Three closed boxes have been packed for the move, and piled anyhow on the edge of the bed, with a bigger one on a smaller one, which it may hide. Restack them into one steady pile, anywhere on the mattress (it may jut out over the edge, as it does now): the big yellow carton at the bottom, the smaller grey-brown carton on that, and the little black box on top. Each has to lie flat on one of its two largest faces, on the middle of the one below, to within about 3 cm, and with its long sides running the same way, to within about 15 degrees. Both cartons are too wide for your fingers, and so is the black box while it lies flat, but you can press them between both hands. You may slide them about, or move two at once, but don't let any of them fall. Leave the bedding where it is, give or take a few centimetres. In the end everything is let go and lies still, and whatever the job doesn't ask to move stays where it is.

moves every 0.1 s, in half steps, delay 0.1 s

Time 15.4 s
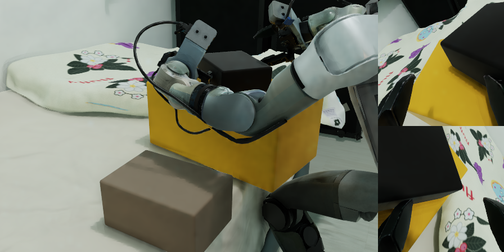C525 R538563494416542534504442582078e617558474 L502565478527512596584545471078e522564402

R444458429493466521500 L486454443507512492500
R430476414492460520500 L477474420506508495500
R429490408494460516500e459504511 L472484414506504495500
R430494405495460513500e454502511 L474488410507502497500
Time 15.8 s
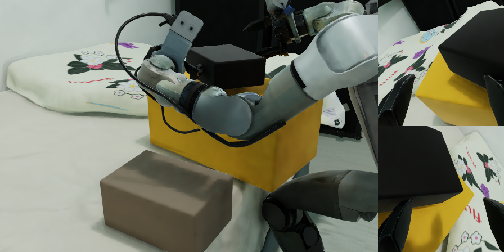C525 R530557486408535519497446584078e611559475 L496560467529509595585543470078e520564397

R430496401494460510500 L474486410507498497500
R433496399492460511500 L474486410508496498500
R435494398494462510500 L476486409508494498500
R439494396495462509500 L477488407508492498500e502502430
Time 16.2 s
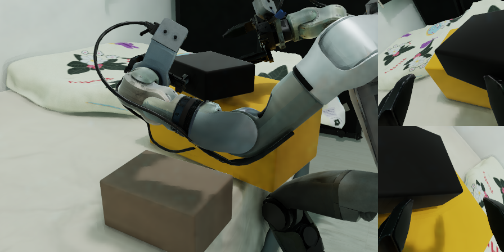C525 R518558472405532501483448584078e602559476 L488560449523508597588542476078e519566386

R441492395497462508500 L477490407506490499500e505498427
R444502394498464505500 L481500409507486501500
R445512396500468504500 L481508409507482501500
R450518391502470504500 L482516407506478504500
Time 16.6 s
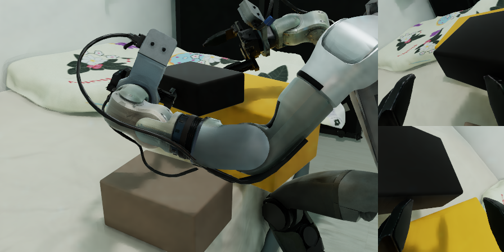C525 R508560459406531485471449581078e592561475 L481562431511509599590540486078e520566373

R452520388502470504500 L484520408505476506500
R454520387504470503500 L484524408503474507500e532502442
R456518381504470503500 L484524408502472508500e531498445
R460518380505470502500 L486528407501470506500
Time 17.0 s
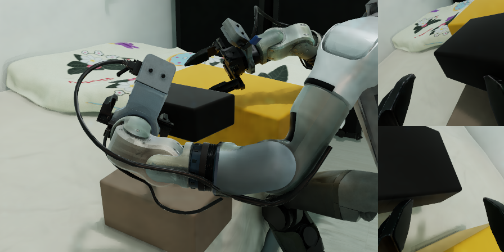C525 R500567445409534477461448576078e582563471 L477567414493510599591542502078e526567363

R461518379505472502500 L486528407501468506500
R469518386508474503500 L490534420499470507500
R477522398508476503500 L494542436497472508500
R488520419510480502500 L500548464495480507500
